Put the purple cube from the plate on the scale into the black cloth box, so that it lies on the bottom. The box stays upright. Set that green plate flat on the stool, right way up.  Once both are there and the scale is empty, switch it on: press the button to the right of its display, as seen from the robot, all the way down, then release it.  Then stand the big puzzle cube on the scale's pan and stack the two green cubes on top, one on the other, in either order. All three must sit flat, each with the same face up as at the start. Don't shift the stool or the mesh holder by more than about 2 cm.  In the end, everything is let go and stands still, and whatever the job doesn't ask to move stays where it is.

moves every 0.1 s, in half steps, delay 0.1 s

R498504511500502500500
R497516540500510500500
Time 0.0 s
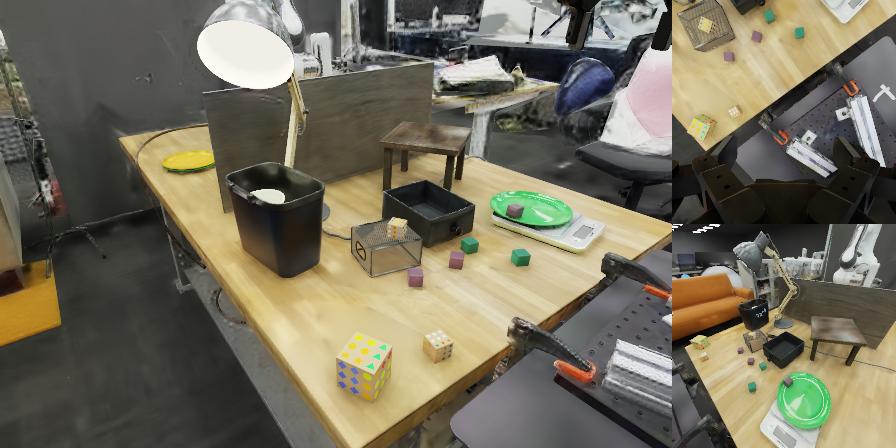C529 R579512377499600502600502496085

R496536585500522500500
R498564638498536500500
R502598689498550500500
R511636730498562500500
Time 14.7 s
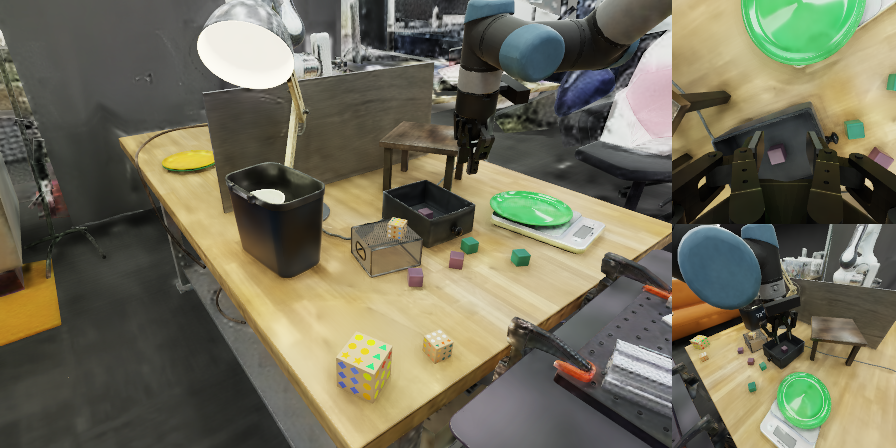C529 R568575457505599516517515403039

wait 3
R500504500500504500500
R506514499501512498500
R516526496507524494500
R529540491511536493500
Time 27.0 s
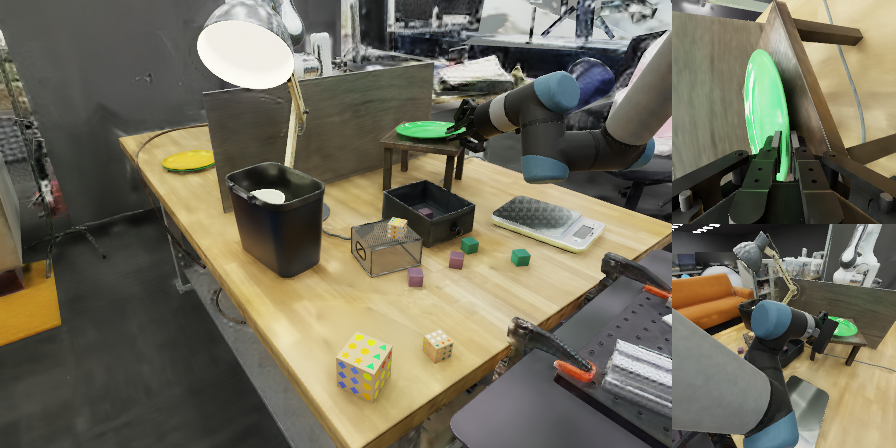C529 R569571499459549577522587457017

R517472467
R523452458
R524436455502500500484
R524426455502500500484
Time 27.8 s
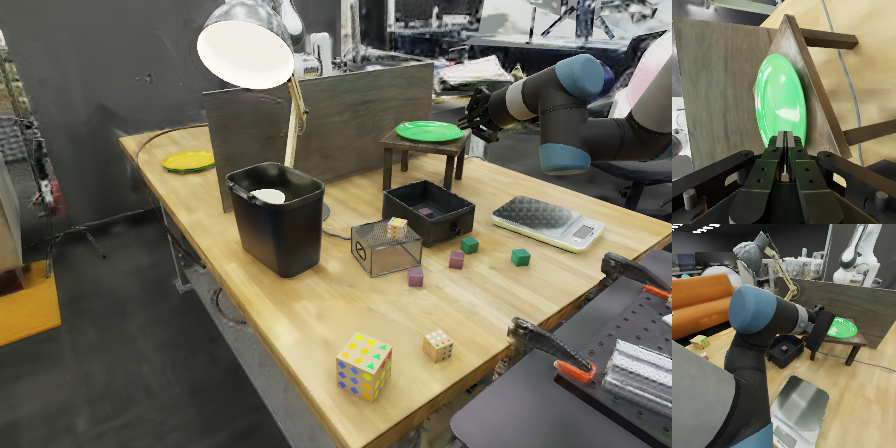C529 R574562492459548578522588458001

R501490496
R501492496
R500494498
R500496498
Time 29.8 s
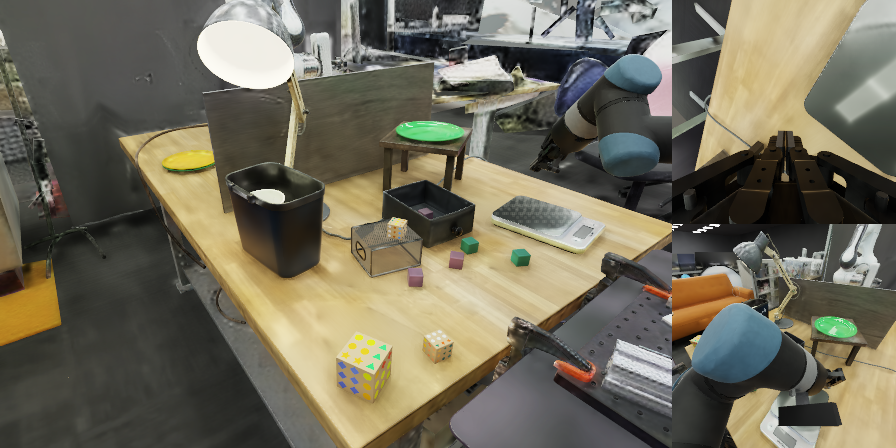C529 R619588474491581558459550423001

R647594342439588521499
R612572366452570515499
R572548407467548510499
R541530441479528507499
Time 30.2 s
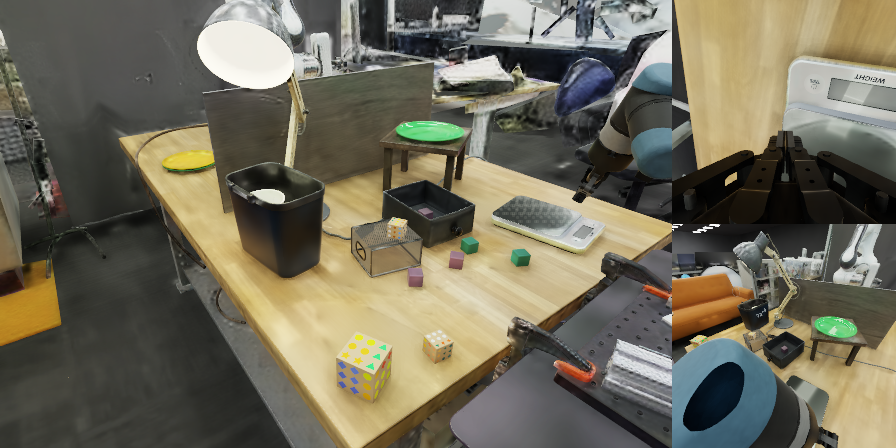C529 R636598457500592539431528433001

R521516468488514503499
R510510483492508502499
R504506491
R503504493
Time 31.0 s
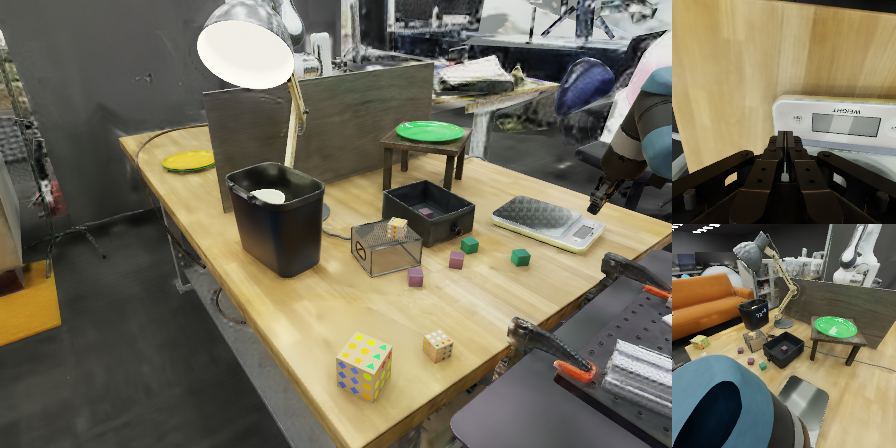C529 R639600452501594533426524437001

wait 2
R500500502
R500502502
R500504502
R500506502
R500508500
R500510500
R500510500
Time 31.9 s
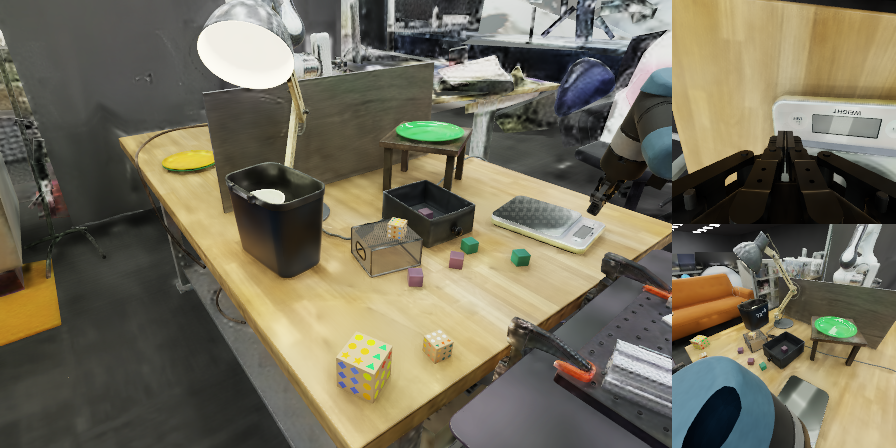C529 R639601452502594534426524437001

R500510500
R500510500
R498510500
R500510500
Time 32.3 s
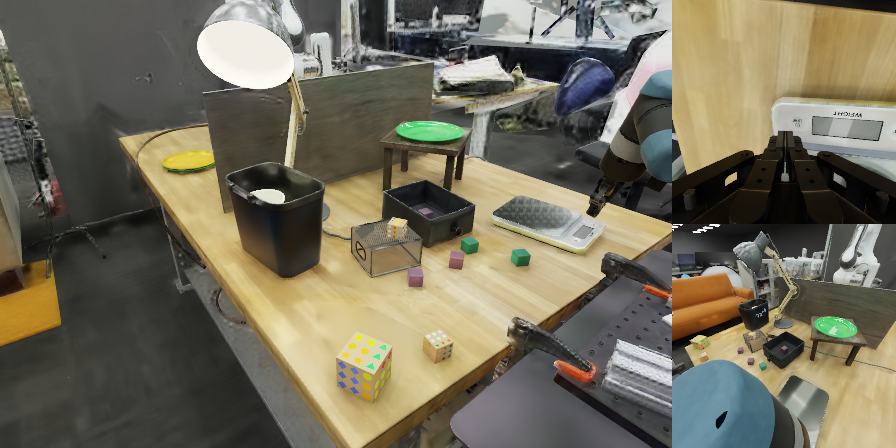C529 R639602452502594533426524437001

R500510500
R500508500
R500508500
R498508500
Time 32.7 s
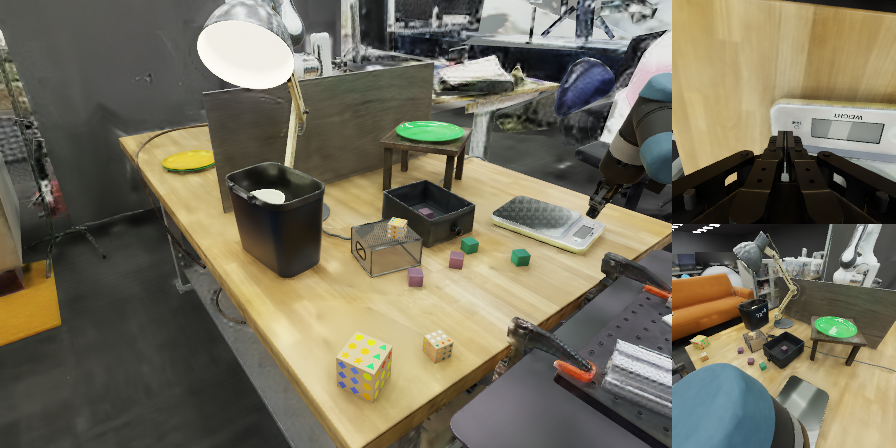C529 R639603452502594533426524437001

R498508500
R498508500
R498508500
R500508500
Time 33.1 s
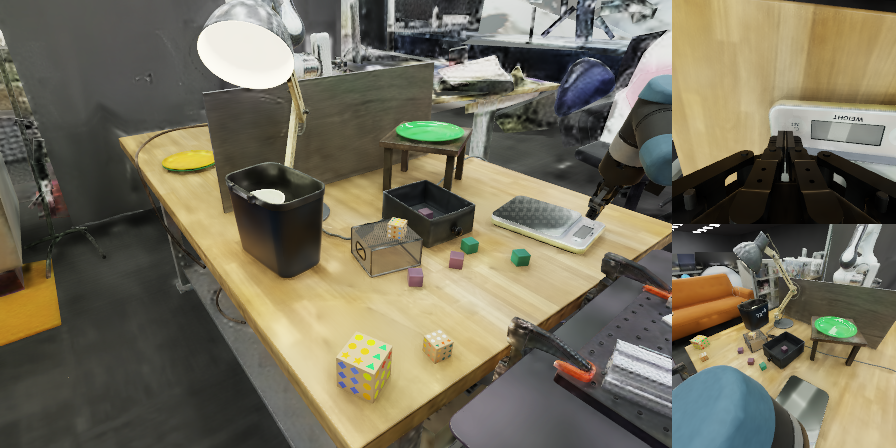C529 R639603452502594533426524437001

R500508500
R498506500
R498506500
R498506500
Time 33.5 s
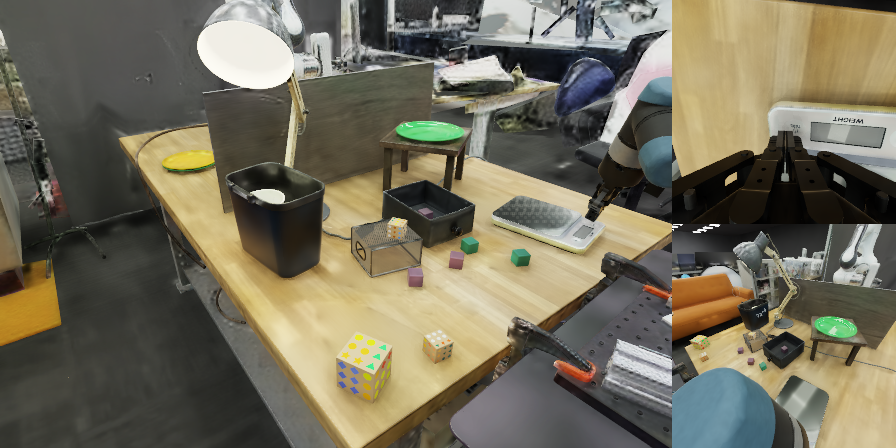C529 R639604452502594533426524437001

R498506500
R498504500
R498504500
R498504500
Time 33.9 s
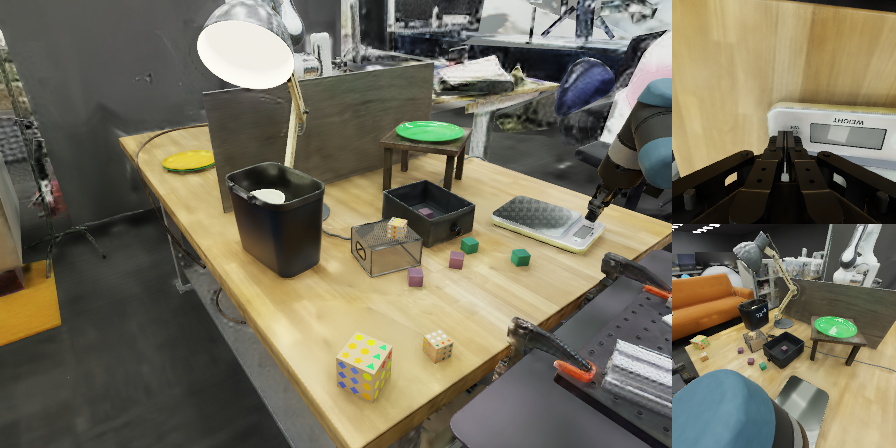C529 R639605452502594534426524437001

R498504500
R498504500
R498504500
hold
hold
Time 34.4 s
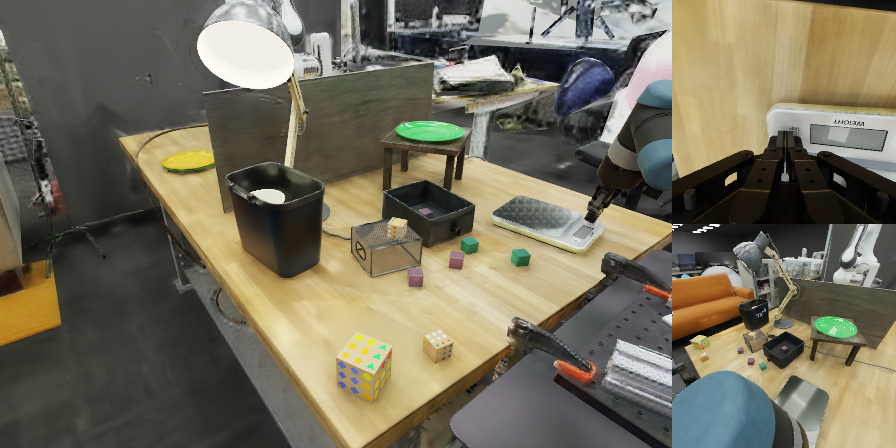C529 R639605452502594534426524437001

R500502500
hold
hold
R500502500
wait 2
R500500500
hold
R500498498
R500496498
R501496496
R501494496
R501494496
R501470496
R501446496
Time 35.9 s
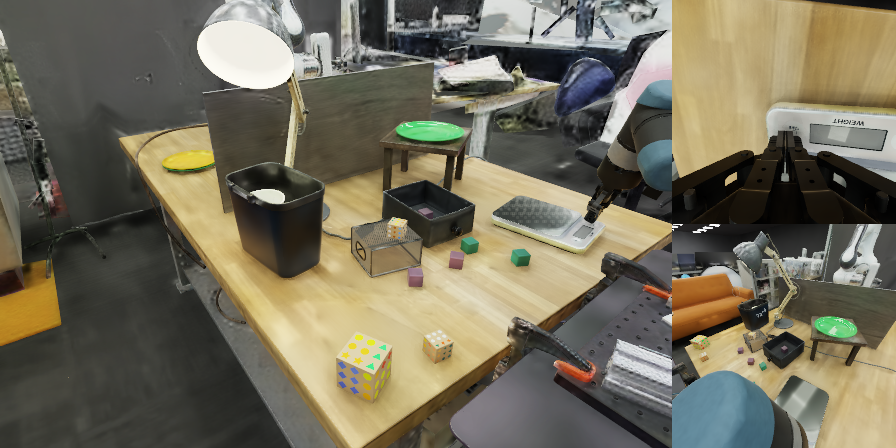C529 R639605452502594534426524437001

R486424483487490499540
R470410468475480498540
R470426470477482497540
R476446475481484498540
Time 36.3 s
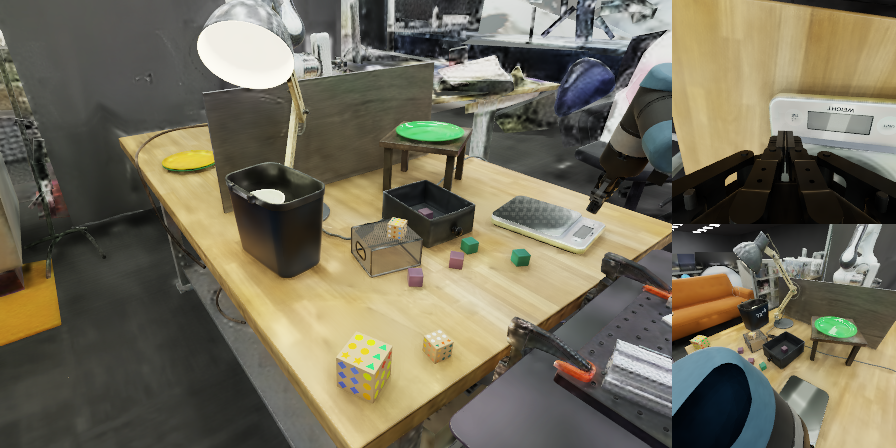C529 R637596451500596529429521432008

R486466483487490499540
R494482491494496499540
R499490494496498499540
R501494496498500499540
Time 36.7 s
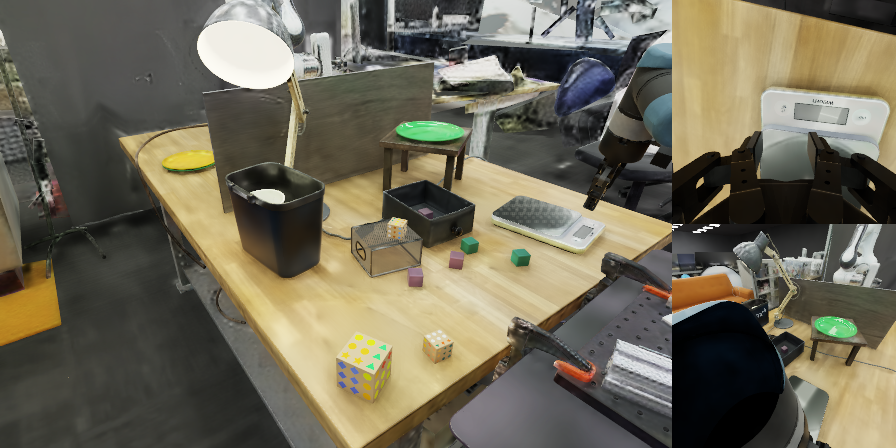C529 R635593449500597524432517429045

R501496498500500498540
R502498500500500498530
R502498500500500500517
R500500500500500500507
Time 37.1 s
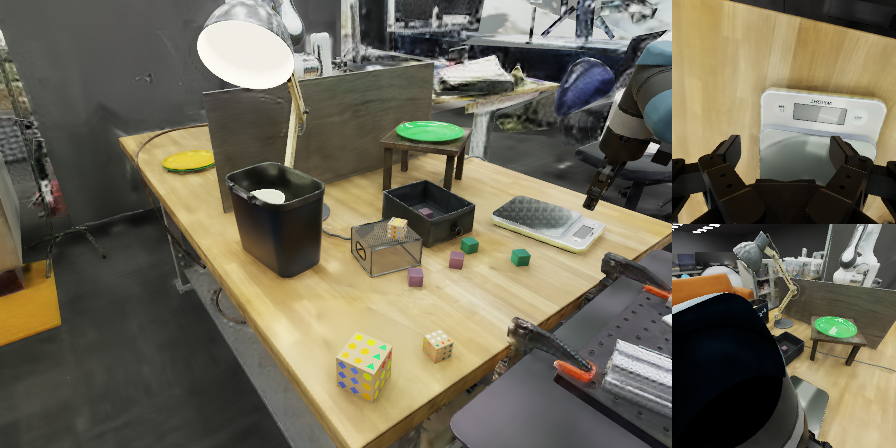C529 R635592448500597524432517429083

hold
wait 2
R490502500
R465502500500498502500
R423504498497496503500
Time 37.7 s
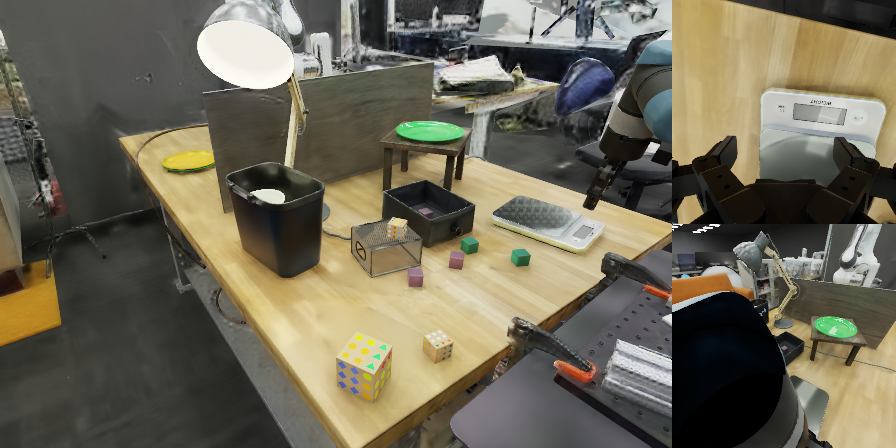C529 R634592448500597523432517429085

R373506491495494505500
R318508479491494506500
R269510462490492509500
R229512439487490507500
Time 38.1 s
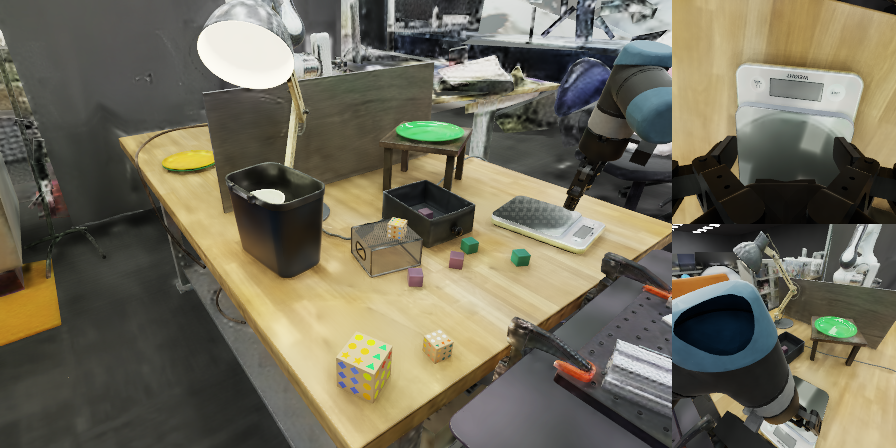C529 R618592447497598522434514427085

R281510443489492507500
R259510420487492505500
R242512391484490504500
R293510407488492503500
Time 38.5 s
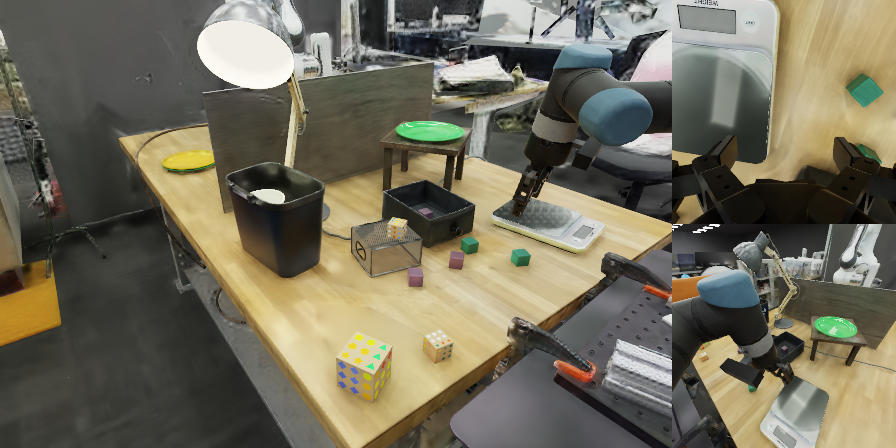C529 R588593440494598517436509424085

R269510374486490501500
R254510340485490499500
R303510364487492499500
R289510330487492497500
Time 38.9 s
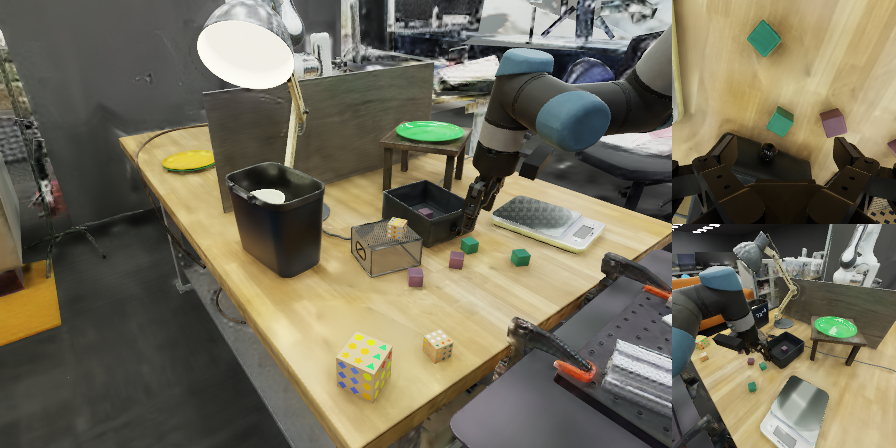C529 R560594425492599511439504421085

R288510300486490495500
R333508334489492496500
R330510304488492495500
R338510284488490493500
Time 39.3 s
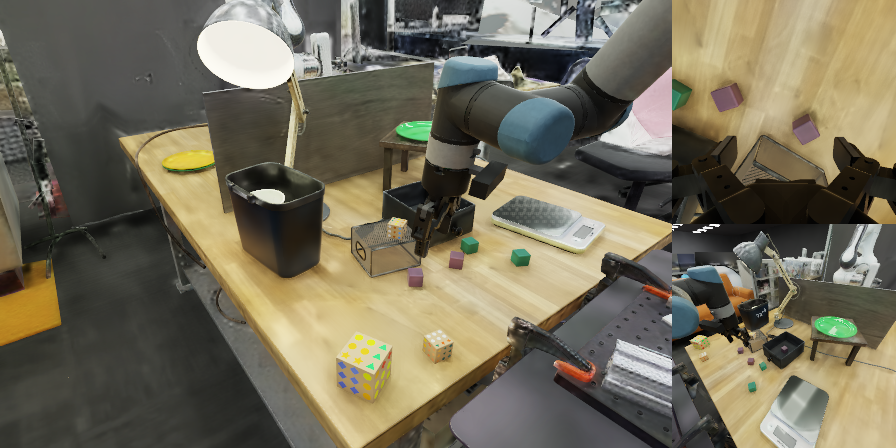C529 R537595404493600506442501418085

R376508324492492494500
R381508304492492492500
R394508297494492491500
R402508289494492491500
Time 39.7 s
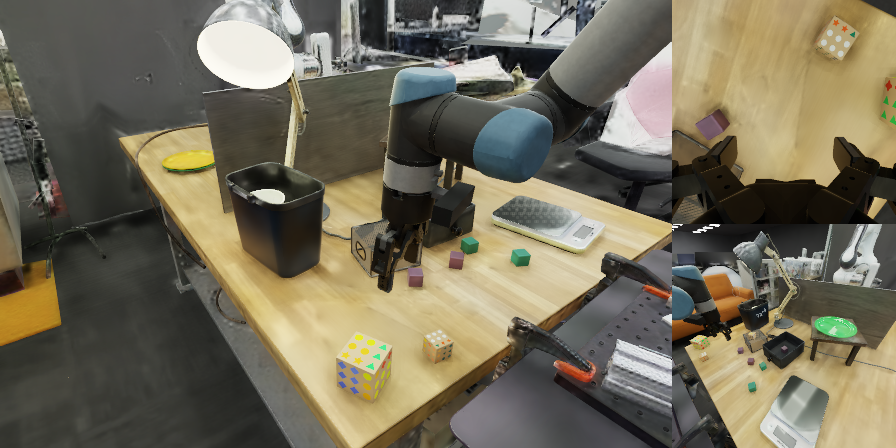C529 R520595381496600502445500416085

R416506296494492491500
R435506322496494493500
R458506366497496495500
R475504411
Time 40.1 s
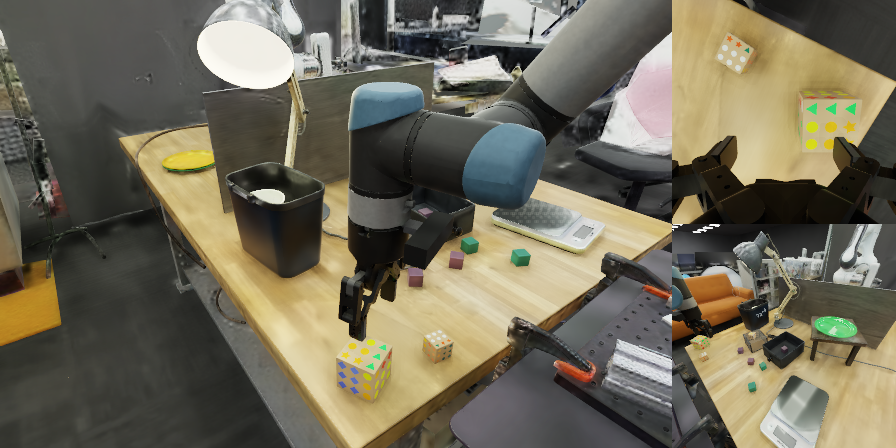C529 R510595358499600500448500415085

R488504449
R494504473
R499504488
R501502494
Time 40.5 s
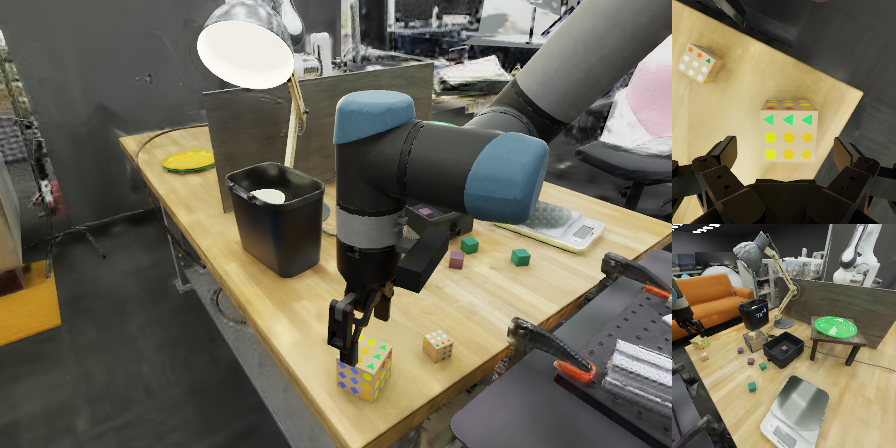C529 R509596352499600500448499414085

R501502496
R501502498
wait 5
R498512500
R496524501
R494532501
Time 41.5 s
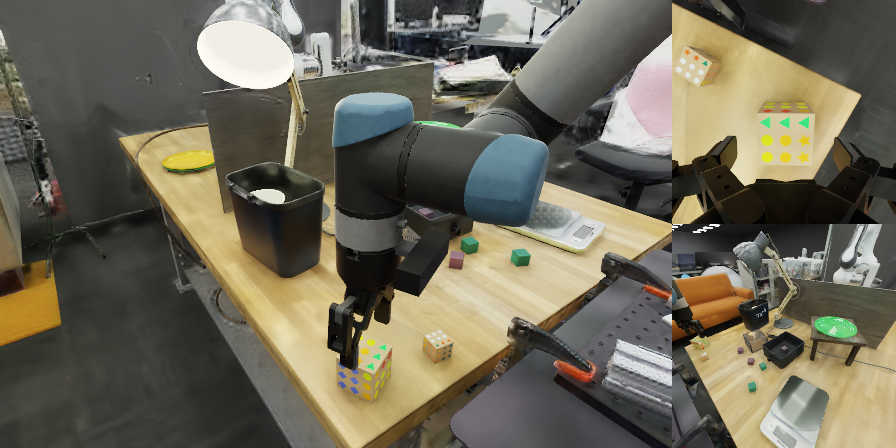C529 R509597351500600499448500414085

R495540503
R495544503
R497546503
R496536501
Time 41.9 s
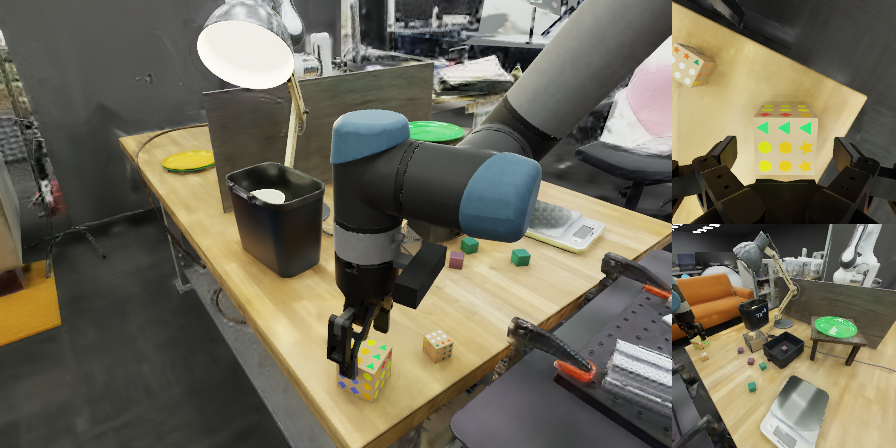C529 R509602351500600499448500414085

R498530500
R498524500
R498518500500500500483
R500512500500500500483
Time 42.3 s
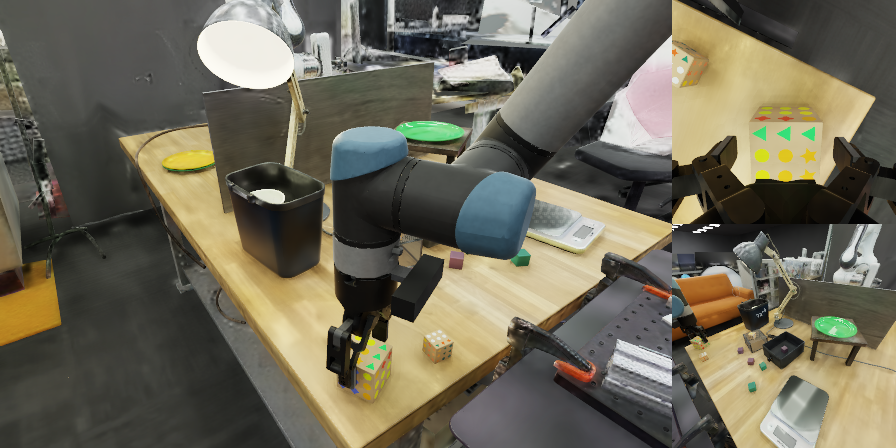C529 R508605352500600499448500414085

R500506500500500500483
hold
R498500500502500501490
hold
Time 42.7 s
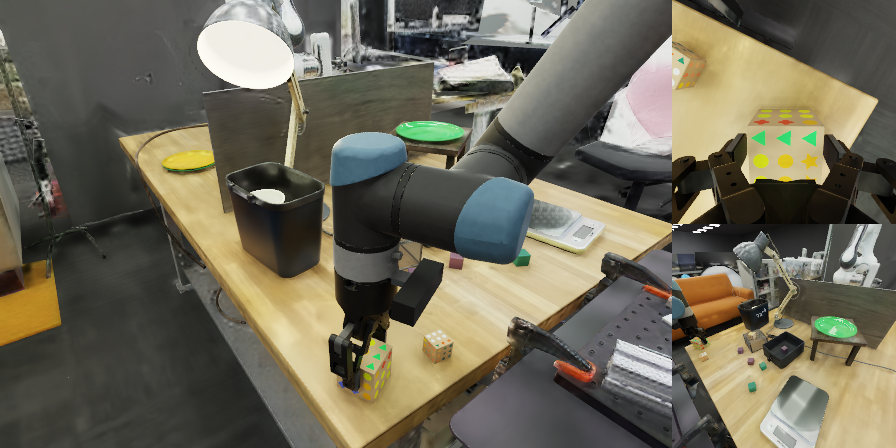C529 R509606351501600499448500414068

hold
hold
hold
hold
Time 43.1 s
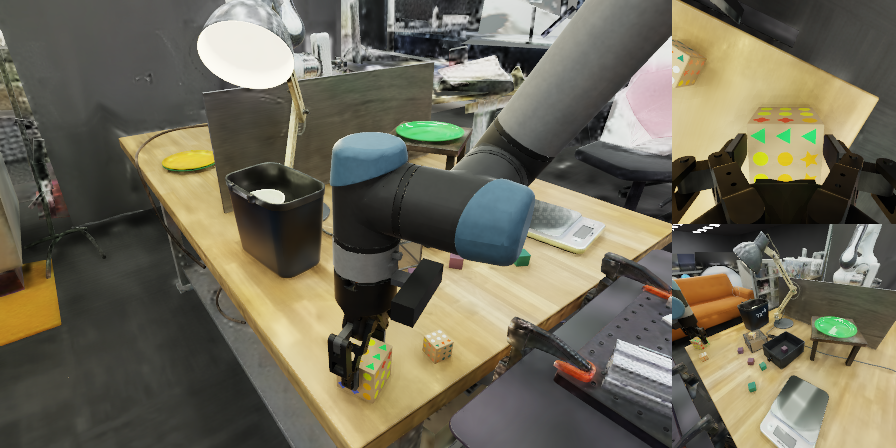C529 R508606352500600500448500414068

hold
hold
R500498500498500500460
R500498500500500500460
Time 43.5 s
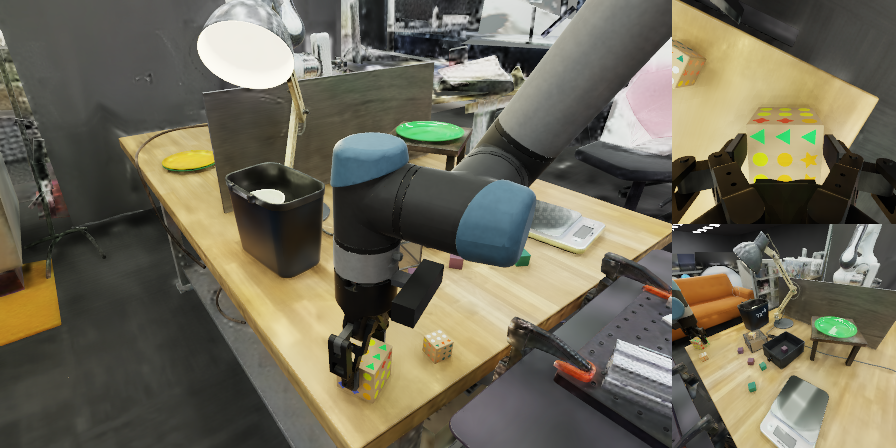C529 R508606351500600500448500414068

R500496500500500500460
R500494502
R500472502500500500460
R500448502500500500460
